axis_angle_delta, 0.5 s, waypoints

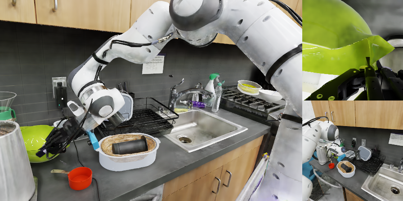R 681 317 204, 34 75 -58, -94 29 -17, 8. Camera 29 532 615, 60 -74 -30, -76 -65 8

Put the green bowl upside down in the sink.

position: -2.7 -2.5 14.4; rotation: 0.41 0.49 -0.77 2.9; gripper: 0.0
